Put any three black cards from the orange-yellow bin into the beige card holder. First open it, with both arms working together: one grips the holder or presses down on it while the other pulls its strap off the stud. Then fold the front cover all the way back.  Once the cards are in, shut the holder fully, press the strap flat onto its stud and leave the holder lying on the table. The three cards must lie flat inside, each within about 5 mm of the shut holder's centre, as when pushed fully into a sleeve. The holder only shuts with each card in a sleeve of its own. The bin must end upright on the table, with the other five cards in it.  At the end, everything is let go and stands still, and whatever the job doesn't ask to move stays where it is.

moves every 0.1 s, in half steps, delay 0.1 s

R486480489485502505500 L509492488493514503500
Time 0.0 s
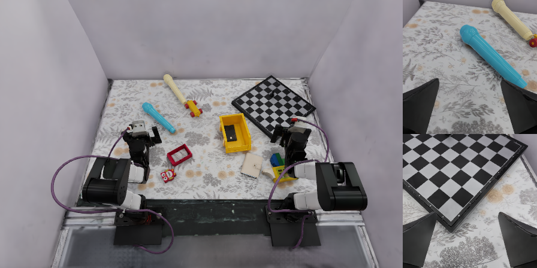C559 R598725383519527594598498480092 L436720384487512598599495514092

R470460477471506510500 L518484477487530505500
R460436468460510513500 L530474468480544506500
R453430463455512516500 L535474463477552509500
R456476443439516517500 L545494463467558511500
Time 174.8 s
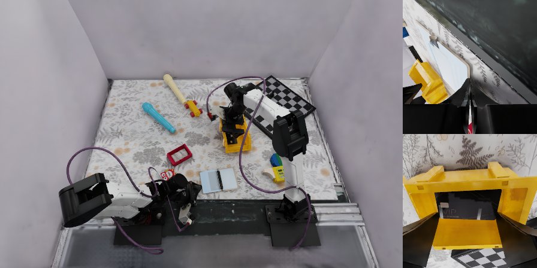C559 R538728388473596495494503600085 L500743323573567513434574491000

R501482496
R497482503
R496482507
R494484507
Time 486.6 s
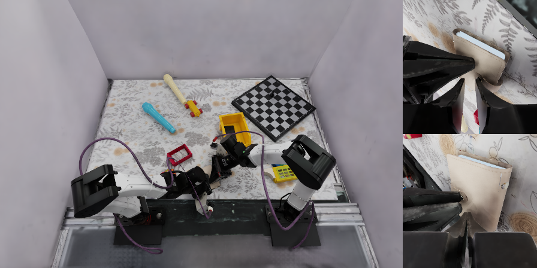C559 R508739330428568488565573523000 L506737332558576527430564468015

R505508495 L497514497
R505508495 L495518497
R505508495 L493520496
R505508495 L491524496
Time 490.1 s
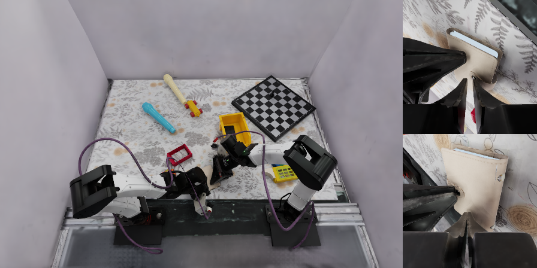C559 R510739329431571487568570522000 L505738331556578526429562468010

R488478506505500507500 L502484500
R486480509506500510500 L502484500
R481480510506500510500 L500490502
R481482510506500512500
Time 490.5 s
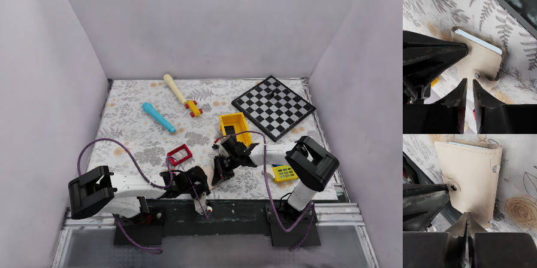C559 R511739328433573486570568521000 L505736331557578527429563468010

R481482510506500512500
R483482512506500512500
R485484511504500509500
R488486509503500507500
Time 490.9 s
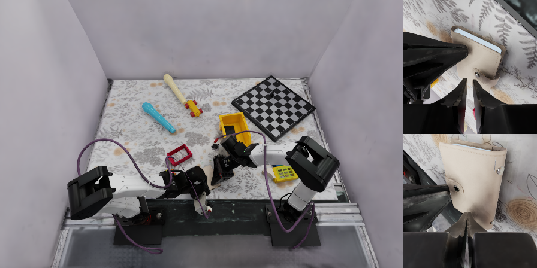C559 R511738329432572487569569522000 L505735331556578526429562468010

R490490506
R493492505
R496494501
hold
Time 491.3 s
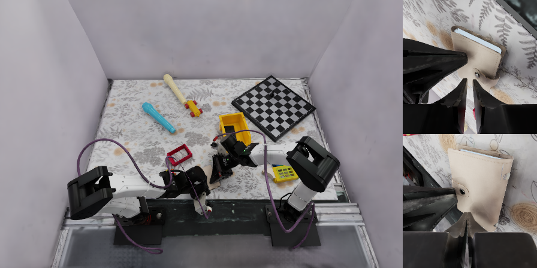C559 R509737330430571489567570523000 L505735331556578526429562468010

hold
hold
hold
hold
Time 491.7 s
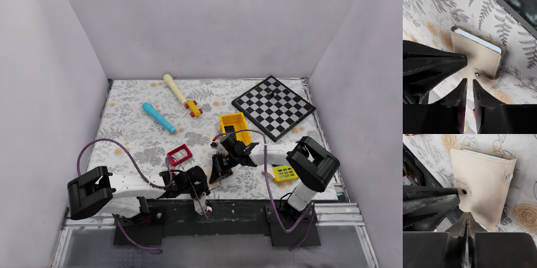C559 R509736330430570488567571523000 L505735331556578526429562468010

R510486502 L495486497
R515470506 L487472493
R530450511500500500518 L470454487500500498512
R542438514500500500518 L457444480500500500512
R554436514499498496537 L442444474499500504528
R559440509495496493523 L433454470496500507520
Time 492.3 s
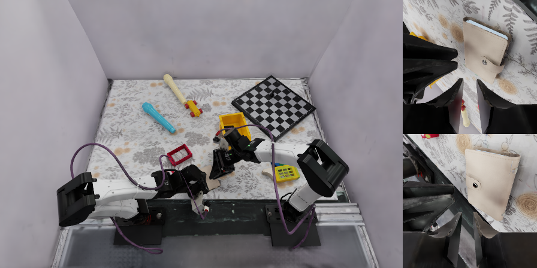C559 R511727333427568491565572523020 L502727330560575528432566469024

R561442504494494492536 L426460467495498511533
R566446501494492492522 L422466466495498513520
R552468489492492492515 L440484474494498515514
R535490481494492492500 L457504482494498515500
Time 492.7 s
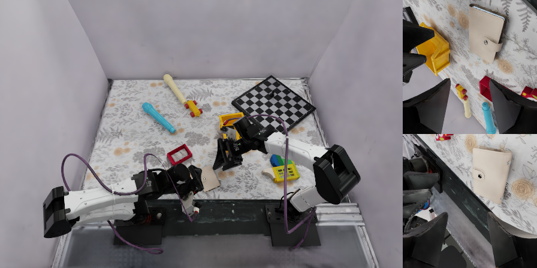C559 R518716337427568492565573523059 L494716327562573529434569470059

R522508476492492492500 L472520489494498515500
R515514479494492492500 L481522494495498513500
R512512484495494495500 L486516497496498509500
R509510488497494495500 L490512498496498507500
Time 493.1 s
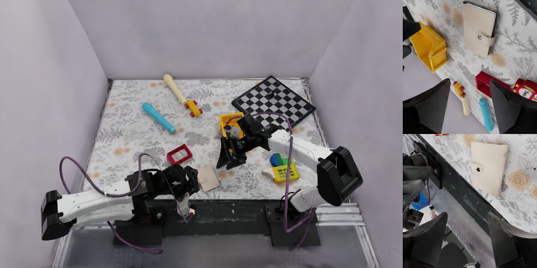C559 R521714337428569490566572522060 L491716325560575527431566470059

R506510491 L492510498497498505500
R504508493 L496504499
R501506496
R500506498
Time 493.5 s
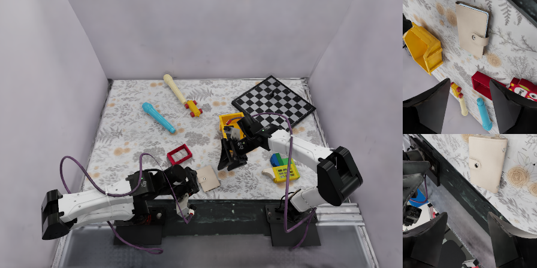C559 R522715335429570489566571523060 L490718325558577526429563469059

R498504500
R498504500
R498504500
hold
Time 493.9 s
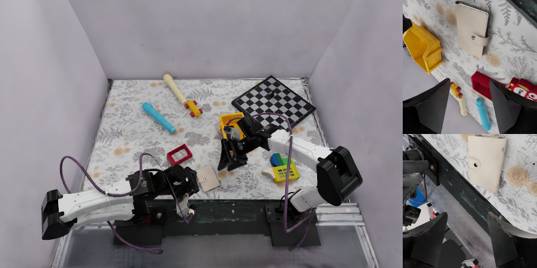C559 R522715335430570488567571523060 L490718325557577526429563468059

hold
hold
hold
hold
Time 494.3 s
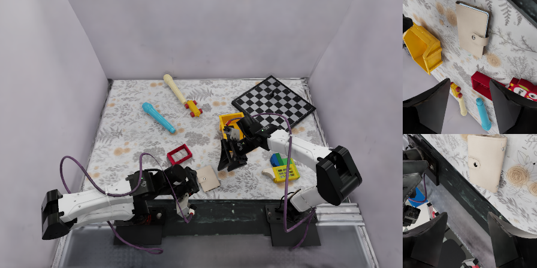C559 R522715335430570488567571523060 L490717325558577526430563468059

hold
hold
hold
hold
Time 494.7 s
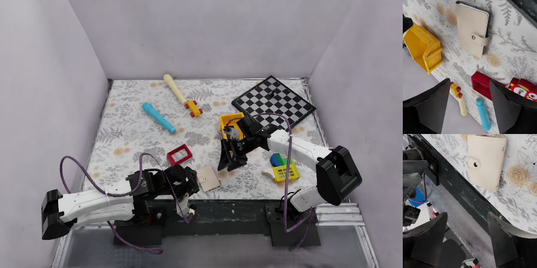C559 R522715335430570488567571523060 L490717325558577526430563468059

hold
hold
hold
hold
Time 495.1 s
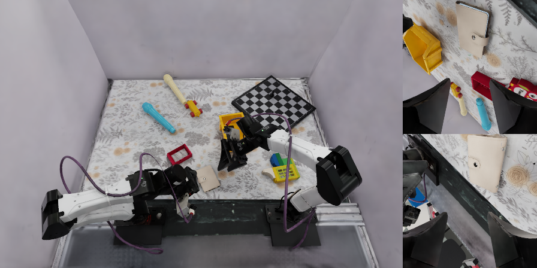C559 R522715335430570488567571523060 L490717325558577526430563468059

done
